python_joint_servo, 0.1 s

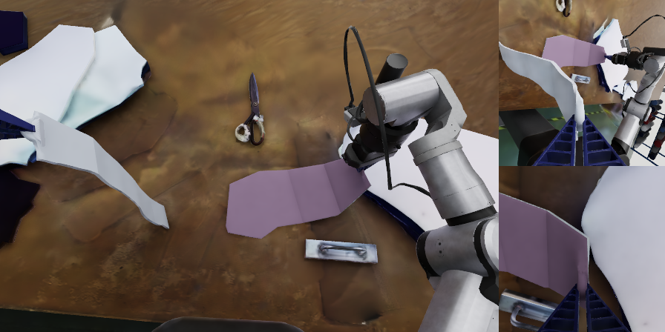R joints -82 -53 51 -57 -78 100 -91, 482 -305 137, 3 -2 -100, 38 -92 3, 9. L joints -113 94 -57 -68 138 105 39, 353 258 504, 26 -64 -73, 27 -67 69, 9. Camera 165 -38 840, 41 2 -91, 4 -100 0
right.servo_j([-1.434, -0.930, 0.894, -0.999, -1.361, 1.747, -1.584])
right.gripper.move(0.009)
left.servo_j([-1.972, 1.649, -0.998, -1.179, 2.415, 1.837, 0.682])
left.gripper.move(0.009)

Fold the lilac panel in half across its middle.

right.servo_j([-1.437, -0.932, 0.889, -1.002, -1.360, 1.746, -1.584])
right.gripper.move(0.000)
left.gripper.move(0.000)
